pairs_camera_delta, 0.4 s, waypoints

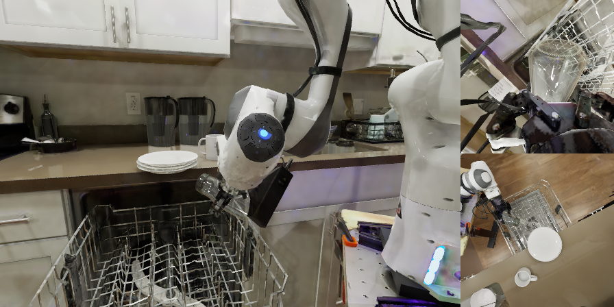R -12 113 639, -17 41 90, -53 73 -43, 73. Camera 224, 0 -98 -21

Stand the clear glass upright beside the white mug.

position x=+15 y=-76 z=+58 rotation rx=+11.6 ry=-0.1 rz=+14.4 grip=-40
